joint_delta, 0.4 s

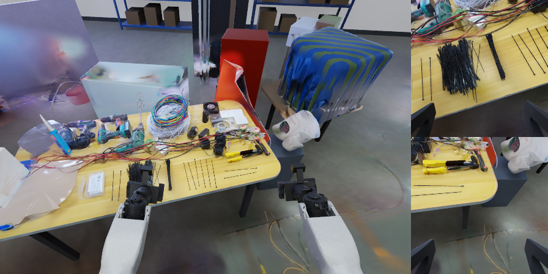R joints 5 -9 0 98 -1 -41 1, 601 -291 290, 79 -7 -61, 2 -99 13, 89. L joints -5 10 -1 -97 0 40 1, 599 290 279, 78 8 -62, -3 -99 -16, 89. Torso joints -40. Base. Camera 156 60 1009, 70 0 -71, 0 -100 0

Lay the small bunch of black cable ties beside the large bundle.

B520499492
